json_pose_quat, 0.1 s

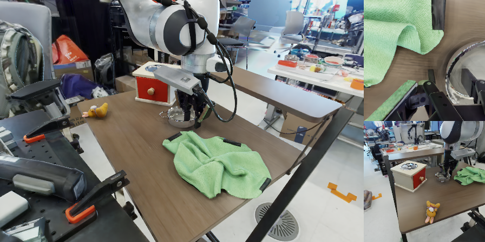R 657 -4 18, 0 0 -100, -4 100 0, 42. Camera 263 -374 355, 58 62 -53, 74 -67 4
{"arm": {"position": [0.657, -0.004, 0.018], "rotation": [0.000, 0.018, -1.000, -0.001], "gripper": 0.042}}

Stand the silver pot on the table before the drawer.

{"arm": {"position": [0.656, -0.004, 0.018], "gripper": 0.038}}
